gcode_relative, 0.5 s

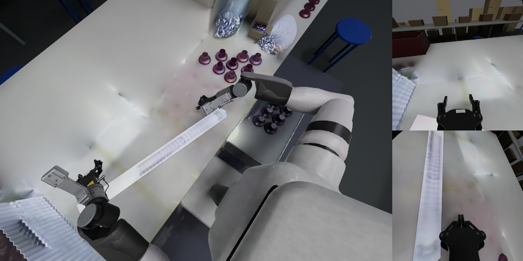R 389 -287 68, 56 41 -72, 83 -34 45, 0. L 570 234 156, 81 -8 -59, -12 -99 -4, 70. Camera 195 7 805, 17 -24 -96, -81 -58 0

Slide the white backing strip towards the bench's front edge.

T1 G91 G1 X-17.8 Y-12.8 Z-21.6 A-6.5 B0.7 C10.2 S0.0
